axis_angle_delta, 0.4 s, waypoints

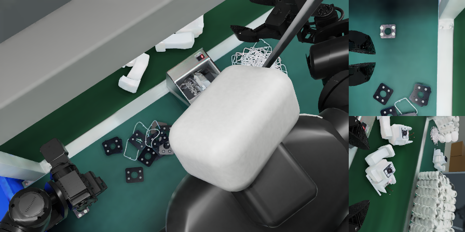R 380 -315 230, 76 28 -58, 34 -94 -1, 92. L 218 270 99, -1 -1 -100, 1 -100 1, 15. Camera 73 110 1128, 19 -13 -97, -57 -82 0

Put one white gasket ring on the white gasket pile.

right position: 0.4 4.2 0.4; rotation: 0.11 -0.06 0.99 8.3
left position: 0.0 0.0 0.0; rotation: 0.94 -0.08 0.34 0.1; gripper: 1.5
